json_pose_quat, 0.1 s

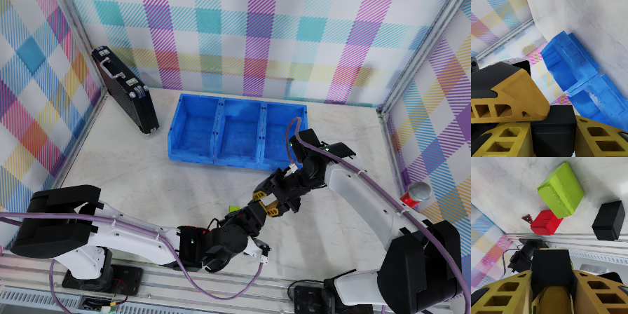R 190 -91 171, -18 68 -71, -56 -67 -49, 31. L 184 -81 160, 82 -49 -28, 6 56 -82, 31. Camera -128 -44 833, 57 4 -82, 10 -99 2
{"right": {"position": [0.190, -0.091, 0.171], "rotation": [0.328, -0.893, 0.242, 0.191], "gripper": 0.031}, "left": {"position": [0.184, -0.081, 0.160], "rotation": [0.424, -0.194, 0.776, -0.425], "gripper": 0.031}}

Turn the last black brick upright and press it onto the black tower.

{"right": {"gripper": 0.024}, "left": {"gripper": 0.024}}
